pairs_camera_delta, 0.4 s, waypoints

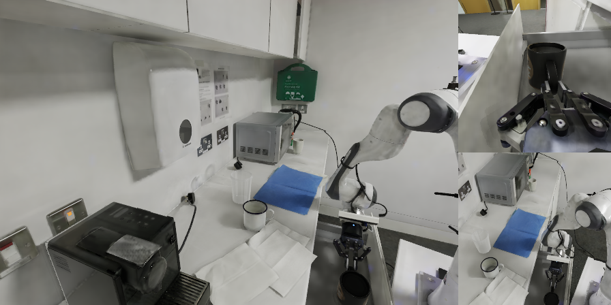R 441 415 805, -36 73 -59, -90 -11 41, 18. Camera 563, -2 -94 -34

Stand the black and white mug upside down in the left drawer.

position x=-7 y=+21 z=+18 rotation rx=+1.0 ry=-0.4 rz=+0.9 grip=-18
